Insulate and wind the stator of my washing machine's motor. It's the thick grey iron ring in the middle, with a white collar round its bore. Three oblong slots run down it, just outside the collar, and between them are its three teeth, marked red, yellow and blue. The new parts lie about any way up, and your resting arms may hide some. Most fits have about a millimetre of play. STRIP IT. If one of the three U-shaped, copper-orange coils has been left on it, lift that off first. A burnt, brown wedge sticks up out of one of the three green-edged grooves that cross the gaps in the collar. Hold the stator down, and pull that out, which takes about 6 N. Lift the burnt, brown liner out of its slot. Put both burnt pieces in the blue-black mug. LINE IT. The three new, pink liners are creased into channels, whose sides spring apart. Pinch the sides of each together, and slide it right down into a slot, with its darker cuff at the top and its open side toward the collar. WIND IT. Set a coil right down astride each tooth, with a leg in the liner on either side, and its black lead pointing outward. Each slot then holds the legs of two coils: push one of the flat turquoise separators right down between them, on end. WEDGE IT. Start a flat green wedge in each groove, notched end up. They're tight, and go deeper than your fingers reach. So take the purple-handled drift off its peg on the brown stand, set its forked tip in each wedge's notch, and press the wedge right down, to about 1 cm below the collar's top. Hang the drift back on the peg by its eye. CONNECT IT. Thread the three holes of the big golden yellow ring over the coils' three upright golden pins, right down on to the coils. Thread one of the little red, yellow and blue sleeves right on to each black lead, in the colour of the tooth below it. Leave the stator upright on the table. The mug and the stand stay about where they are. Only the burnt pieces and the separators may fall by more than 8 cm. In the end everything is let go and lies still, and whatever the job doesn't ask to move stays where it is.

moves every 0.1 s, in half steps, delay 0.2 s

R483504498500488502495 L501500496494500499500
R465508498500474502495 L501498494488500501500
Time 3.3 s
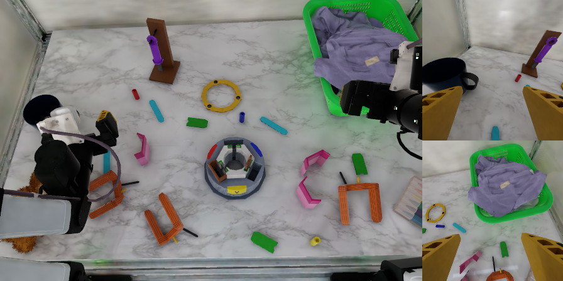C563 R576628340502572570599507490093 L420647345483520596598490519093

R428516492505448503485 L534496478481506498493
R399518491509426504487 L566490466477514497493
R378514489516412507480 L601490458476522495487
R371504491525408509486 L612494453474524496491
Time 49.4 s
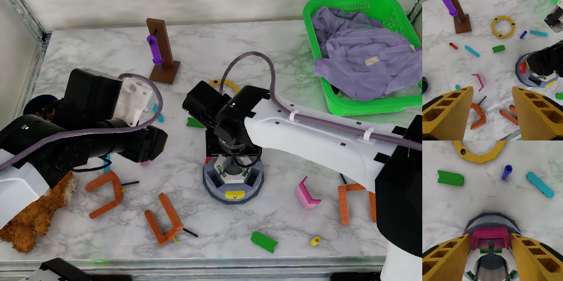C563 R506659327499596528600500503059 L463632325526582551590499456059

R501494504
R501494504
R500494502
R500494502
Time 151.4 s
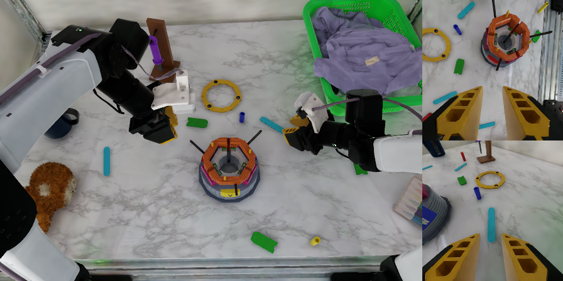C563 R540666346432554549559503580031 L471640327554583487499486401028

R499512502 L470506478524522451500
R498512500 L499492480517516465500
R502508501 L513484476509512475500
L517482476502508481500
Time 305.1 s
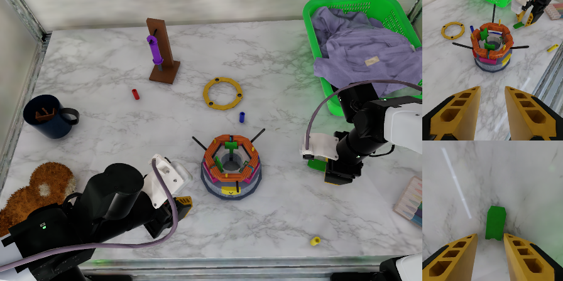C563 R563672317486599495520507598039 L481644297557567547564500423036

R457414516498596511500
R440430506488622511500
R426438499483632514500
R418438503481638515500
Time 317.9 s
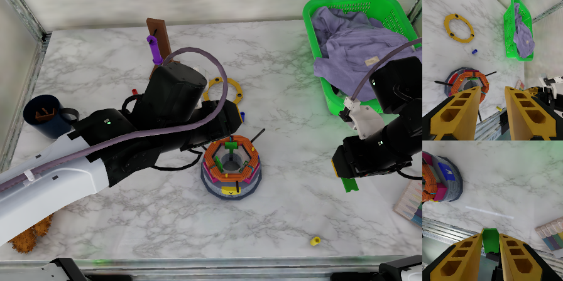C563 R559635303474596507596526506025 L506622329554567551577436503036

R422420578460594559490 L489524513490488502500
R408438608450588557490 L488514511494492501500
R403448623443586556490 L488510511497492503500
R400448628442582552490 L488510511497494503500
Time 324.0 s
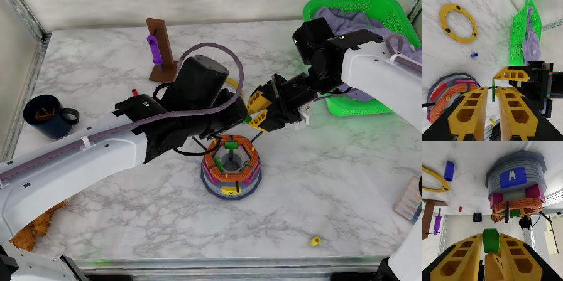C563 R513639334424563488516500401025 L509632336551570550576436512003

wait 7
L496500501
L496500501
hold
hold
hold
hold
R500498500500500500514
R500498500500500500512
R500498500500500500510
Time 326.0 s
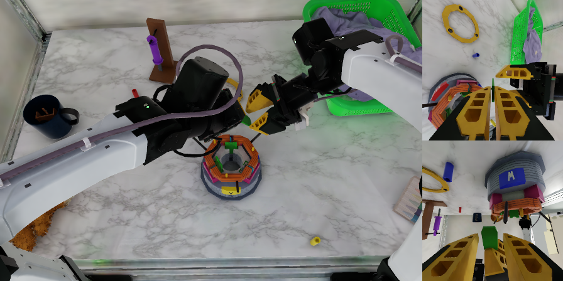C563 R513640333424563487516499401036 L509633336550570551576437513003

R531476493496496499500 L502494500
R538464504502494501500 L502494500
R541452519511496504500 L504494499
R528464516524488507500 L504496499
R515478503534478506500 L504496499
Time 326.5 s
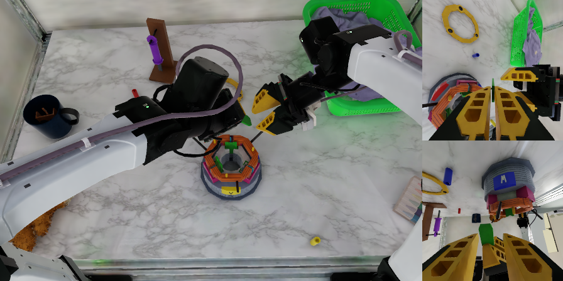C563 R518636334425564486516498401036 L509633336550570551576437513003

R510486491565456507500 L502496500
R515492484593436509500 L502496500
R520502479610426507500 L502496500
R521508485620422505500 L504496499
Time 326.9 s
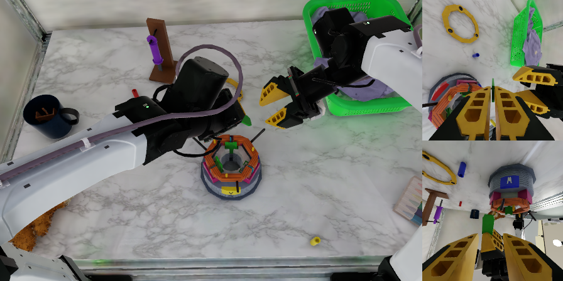C563 R521633331424564489531520407036 L509633336550570551576437513004

R524514488624420502500 L504496501
R523516493627420499500 L502494501
R523520495629418499500 L493496487501510514497
R521522495629418497500 L481502472501518531497
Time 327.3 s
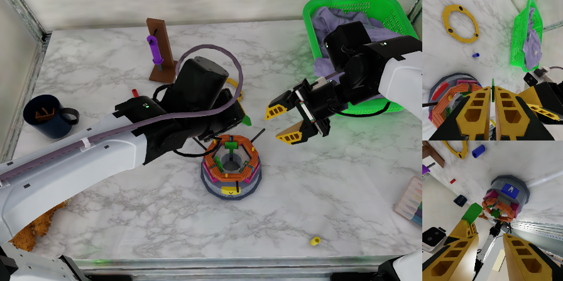C563 R525635324425566494558561446036 L509633336550570551576437513004

R522520497628418493500 L469496448507542558497
R522520497629418490500 L462490425513564581497
R522518497629416488500 L477500419519578590497
R522518497628416487500 L488518421519584592498
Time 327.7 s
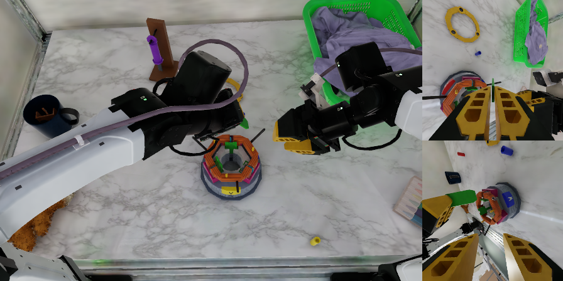C563 R529638317426567501567574509036 L508629331545577545587450500004

R520518499627416483500 L503546432516578585498
R520518497627418481500 L514568443512570579498
R519516495617424481500 L511588467508550562498
R519514495607432481500 L501592485507532546497
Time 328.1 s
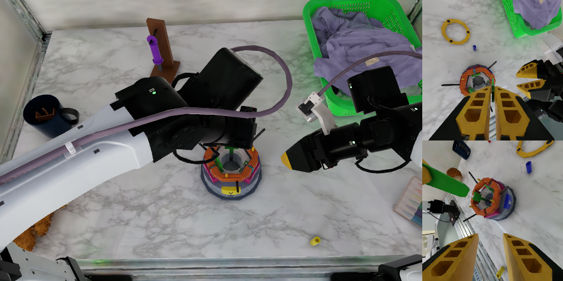C563 R532641312427568507557554562036 L512624320538584540590477464004

R513510503585448484500 L485588497503516532497
R511508510565464487500 L478592501500508527497
R505504519543478492500 L484582502499506523497
R502502524530488495500 L491560506502504516497
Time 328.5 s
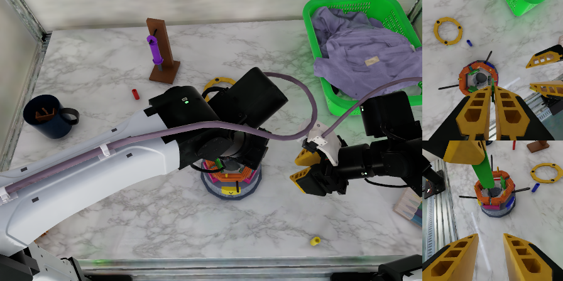C563 R535643307428568515532514594036 L513633315529589535585493448004

R500500527522492497500 L498546511503502514497
R500500525516496498500 L498546511503502514497
R500502525514498499500 L496546509503502514497
R500502525512498499500 L496546509503502514497
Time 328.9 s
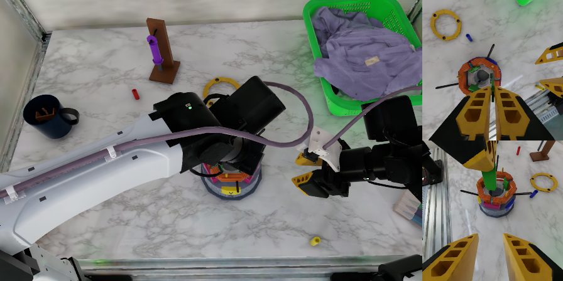C563 R535644307429568516528507596036 L512634315528590534585494447004

R501502520510500500500 L497542507501502512497
R499504515506500499500 L499526504502502508497
R500506508 L500508502
R499504504
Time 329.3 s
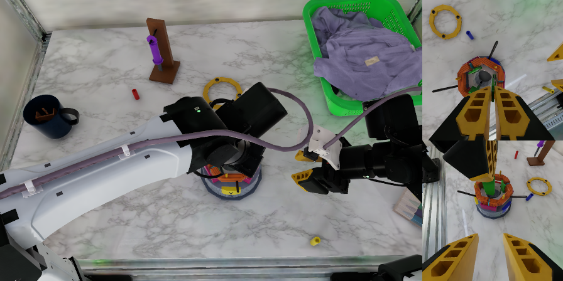C563 R535643310429567519527501596036 L512640316523591534585499447004

hold
hold
hold
hold
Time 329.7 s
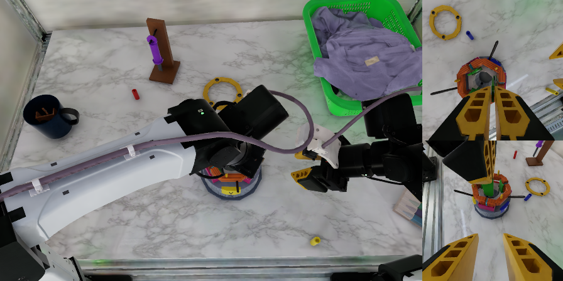C563 R535644310429568520527501596036 L512641316523591535584500446004

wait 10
L501500498498498499497
L501504498496498501497
L503506497
L505508495494500501497
L507512494492500502497
L507514494493498504497
L507514494493498504497
L507514496493498504497
L505514497493498504497
L506514499493498504497
L506514499493498504497
L506514499493498504497
L503514497493498504497
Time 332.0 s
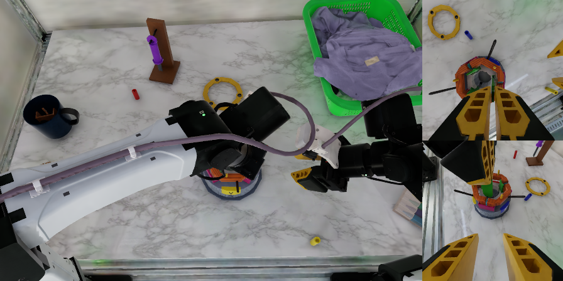C563 R535644310429568520527501596036 L513641315523591535584500446004

L499510496492498502497
L499506496
hold
hold
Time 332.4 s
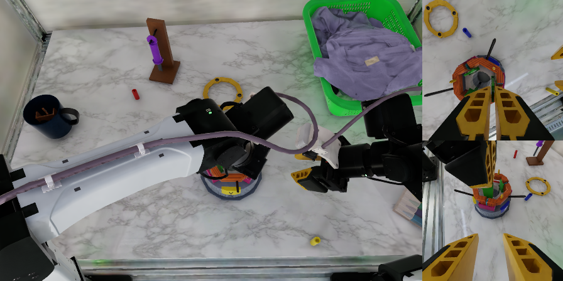C563 R535644310429568519527501596036 L513642315521592532585500447004

hold
hold
hold
hold
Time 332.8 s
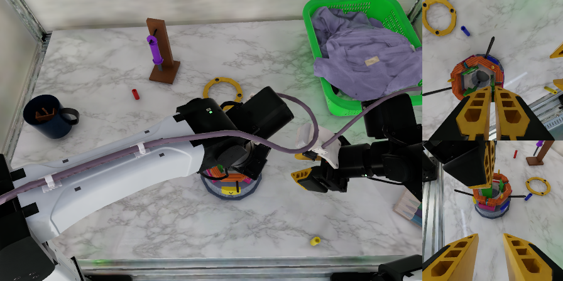C563 R535644310429568519527501596036 L513643315521592532584499447004

L500506502
L500514502499500502497
L501520504499500504497
L501524504
L503516503
L502516501
L502516501
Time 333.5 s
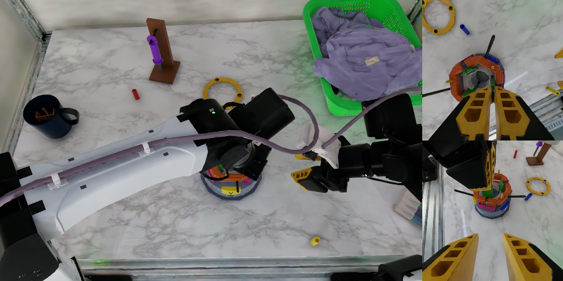C563 R535644310429568519527501596036 L513644315520593531585500447004

L501516504
L501516504
L502516501
L502514501
L502506501
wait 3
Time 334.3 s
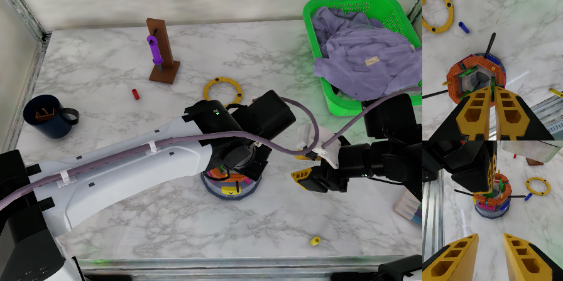C563 R535644310429568519527501596036 L513646315518593531585501447004

hold
L500496500
L500494500
L500494500
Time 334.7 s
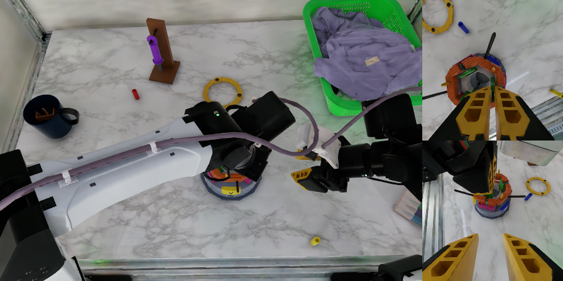C563 R535644310429568519527501596036 L514647315519593531585501447004

L502500501501500496497
L507506504504500493497
L502514501504500493497
L498516499503500495497
L498502499
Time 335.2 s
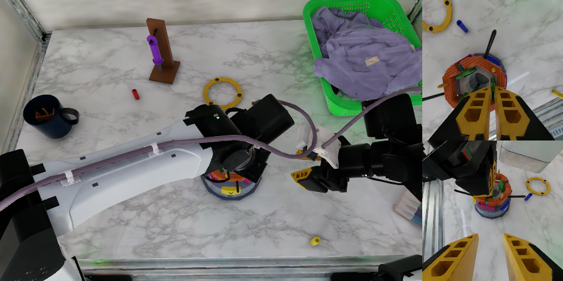C563 R535644310429568519527501596036 L513650315519593531585501447004

hold
hold
hold
L498498499500500498515
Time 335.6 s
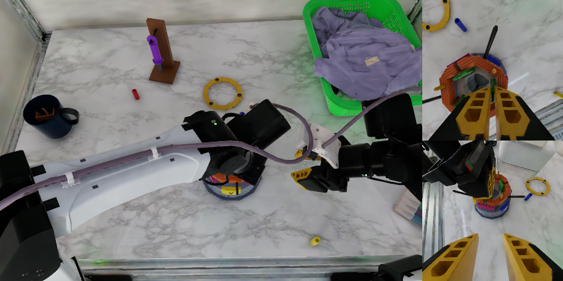C563 R535644310429568519527501596036 L513650315520592532585500447004

L498498499500500498515
L498498499500500500512
L503498497
L503498497
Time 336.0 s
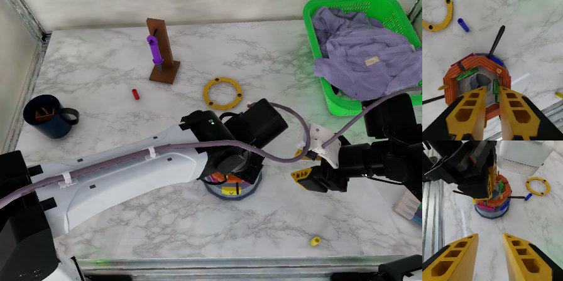C563 R535644310429568519527501596036 L512650316520592533585500448017

L503498497
L503498497
L503498497
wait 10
L494486493498500500500
L487472487497500505500
R502502501501490498500 L485446487
R503504503501480496500 L481424490500498502500
R502504510501456494500 L450424532504488501500
R505502513499436494500 L417432569506476501500
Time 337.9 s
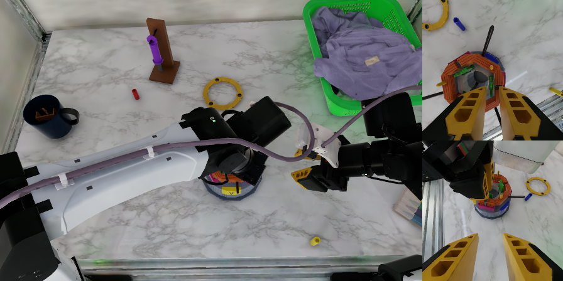C563 R535644311429568518526501597036 L514647314522593530584498446017

R505500530499432502500 L392448599507468503507
R505498538500436508500 L378458619509464504507
R503498524498450511500 L385470623515470501506
R500498508497464513500 L397476623520476497500
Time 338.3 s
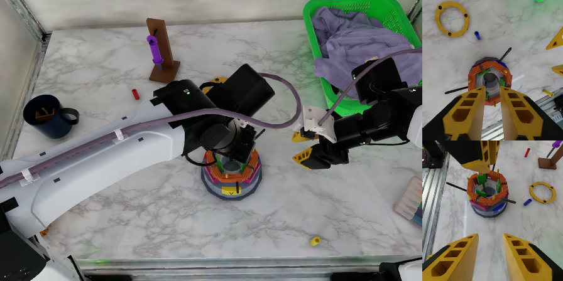C563 R536644323430571500500500600036 L504637325521592533590495457023

R498496484496476511500 L402486627529480491500
R498496474494486510500 L407494637536484487500
R498496474492490508500 L402508636537486491505
R497498478491494506500 L403510638539488493505
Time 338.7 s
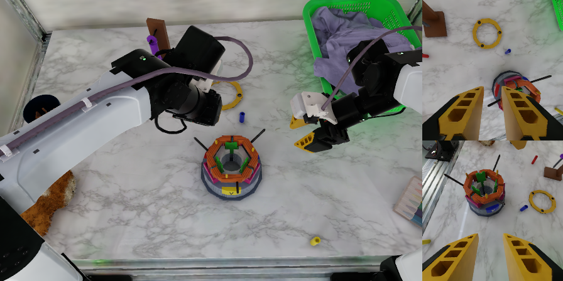C563 R537644327429570492486497599036 L488637343520589541595493469026

R497498480491496506500 L403510638540488497500
R497500480491496506500 L402516636539490499500
R498500482491498506500 L397532631534488504500
R499502488493498504500 L393552623528488508500
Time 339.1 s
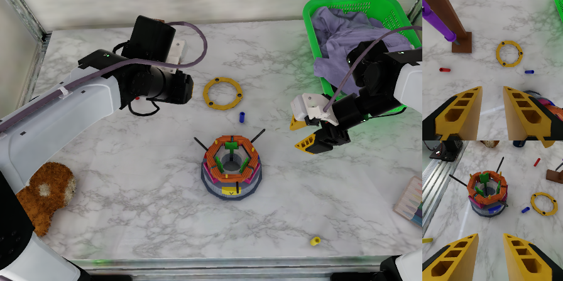C563 R536643325428569490484498599036 L473639361520581555597493475030

R500504492 L407560610521488510500
R501504494 L423556602516490509500
L456536586514494507500
L477512579514496505500
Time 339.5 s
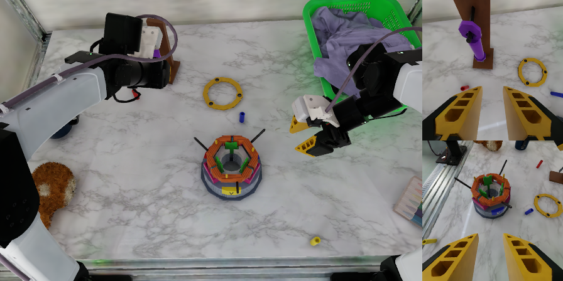C563 R536644324427567487483500599036 L460647375516577562598496480030

L486492563515496503500
L482488547515496503500
L479498532511494504500
L475504526508494506500
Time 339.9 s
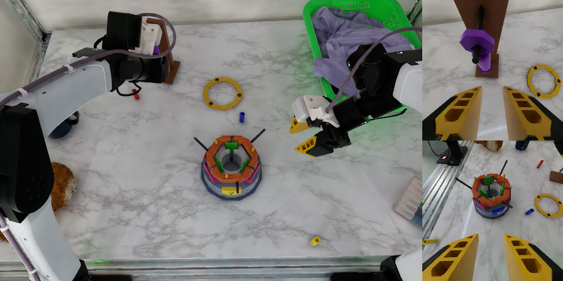C563 R536644324427567487483500599036 L460649382517575564598496479030

L475504524508492506500
L475504524508492506500
L474504522507492504500
L477502518505494505500
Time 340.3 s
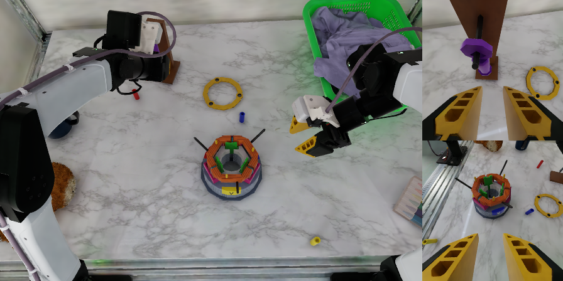C563 R536644324427567487483500599036 L461649383517575564598496479030

L482498512503494505500
L489496507
L497498503
hold
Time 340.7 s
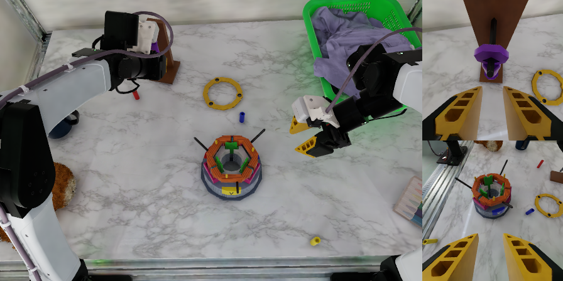C563 R536644324427567487483501599036 L458649385514573566598498481030

hold
L501502498
L503502497
L503502497
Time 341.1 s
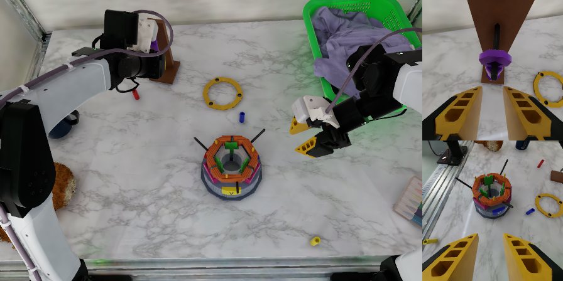C563 R536644324427567487483501599036 L457649386513573567598499482030

L503502497
L501502498
L501502498
L503502497
L504504509500508500500
L505506521500514500500
L509510529500514500500
L507512531498512499500
L507512529498508499500
L508510527497506497500
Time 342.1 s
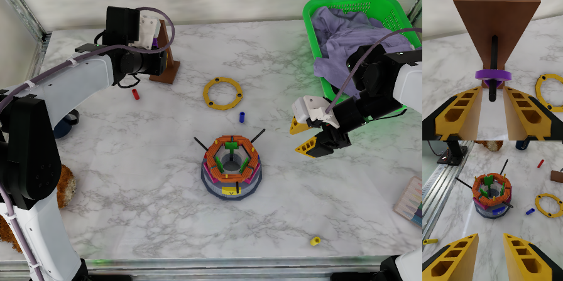C563 R536644324427567487483501599036 L458650391514572568598501478030

L505510511495506497500
L501512498493504497500
L500512490491504498500
L499512488491504498500
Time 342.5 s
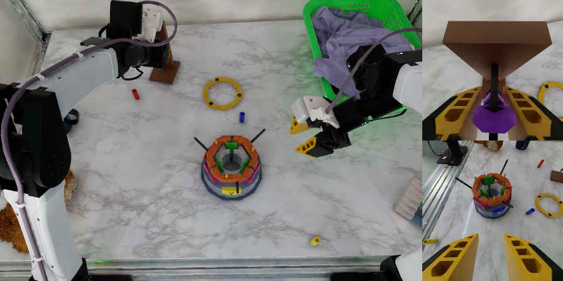C563 R536644324427567487483501599036 L459650396515571569597502477030

L499512488493504497500
L499514488493504497500
L500512490493504497500
L500512490493502497500
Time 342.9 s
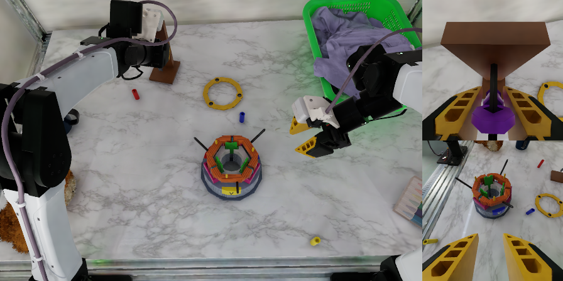C563 R536644324427567487483501599036 L459650395516571569597501476030

L500510492
L501506496
L500504498
hold
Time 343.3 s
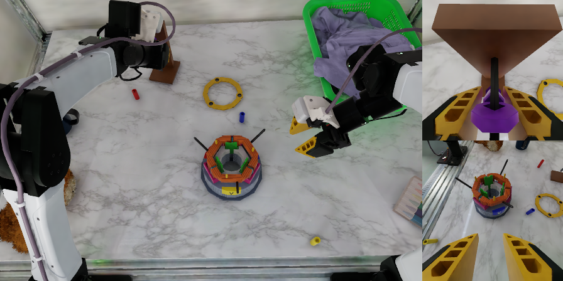C563 R536644324427567487483501599036 L459651394517573567597500475030

L500502500500500500470
L500502500500500500470
L498502500500500500483
L498502500500500500483
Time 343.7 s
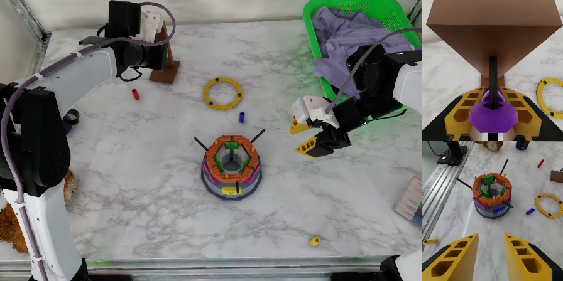C563 R536644324427567487483501599036 L459651394517573566597499475018

L498502500500500500483
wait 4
L500498500
L500492500
L499492496
L499490494
L499490494
L499490494
L499490494
L499490494
L499490494
L499490494
L499490494
L499490494
L499490494
L499490494
L499492494
L499492494
L499492496
L500492500
L500492502
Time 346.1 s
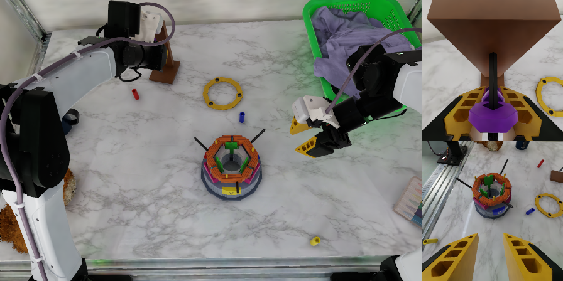C563 R536644324427567487483501599036 L459651393518574565597499475018

L501492504
L501492504
L501492504
L503492503
L503492503
L503492503
L503492503
L503492503
L503494503
L503494503
L503496503
L503496503
L503494503
L501492504
L500490502
L502490501
L502490501
L500492502
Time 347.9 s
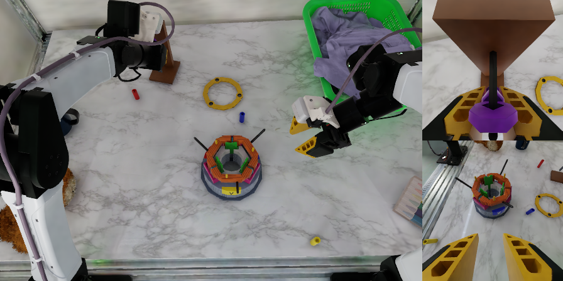C563 R536644324427567487483501599036 L459650393518574565597499475019

L500494502
L500496502
L502496501
L500496502
L500496502
L500496502
L500496502
L500496502
L500496502
L500496502
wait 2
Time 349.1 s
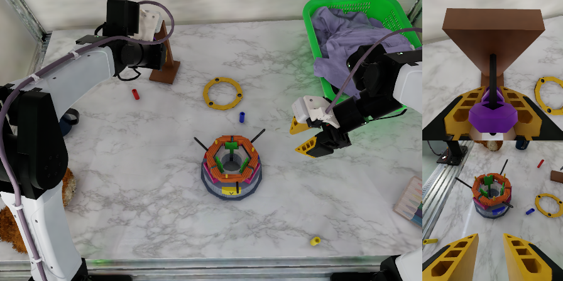C563 R536644324427567487483501599036 L459649393518573566597499475019

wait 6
L499502494
L497504486
L495506479
L493508471
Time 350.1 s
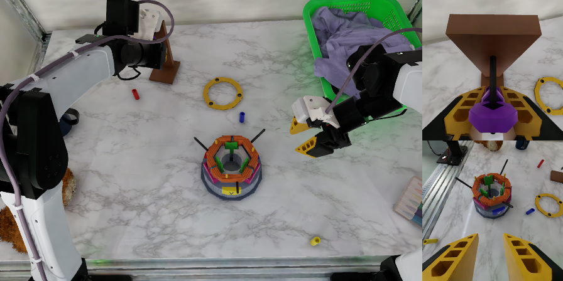C563 R536644324427567487483501599036 L459648393518573566597499475019

L494508473
L495508477
L495510487
L497508495
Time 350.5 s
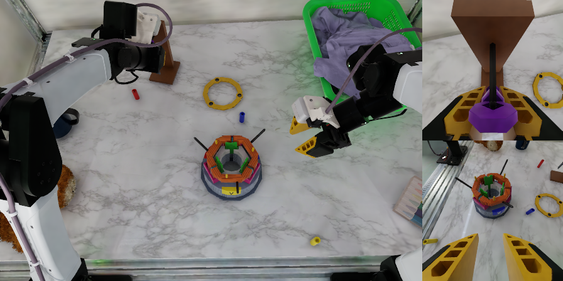C563 R536644324427567487483501599036 L458648389518574565597499475019

L498510500
L498510500
L498510500
L498512500
L498508500
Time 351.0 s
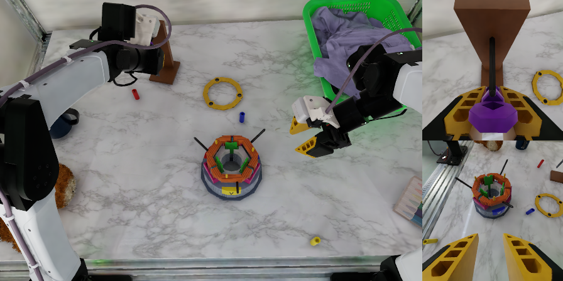C563 R536644324427567487483501599036 L458648388518574565597499475019

hold
L499498504
L499496502
hold
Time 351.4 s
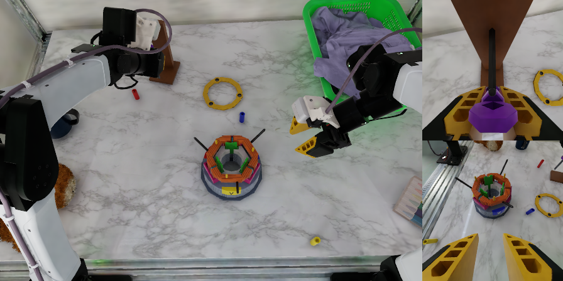C563 R536644324427567487483501599036 L458650388518573566597499475019

hold
hold
L498504499
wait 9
L498502482
L497500468498498499490
L505490423481476496490
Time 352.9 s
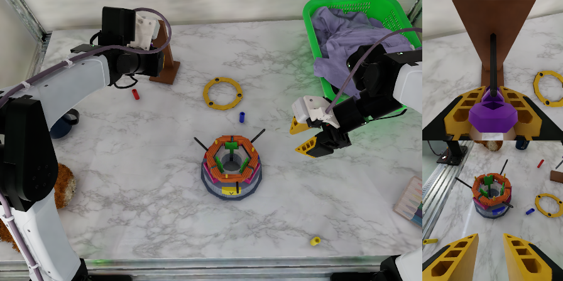C563 R536644324427567487483501599036 L458650387518573566597499475019

L516474394468454493490
L534454373462444495490
L553452358460442497490
L554452360464442502490
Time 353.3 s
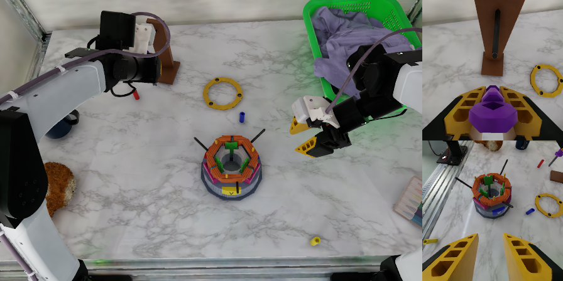C563 R536644324427567487483501599036 L459645376511578561599495488019

L543446367471442507490
L536440371478444513490
L531436370485446516490
L535430377496450517490
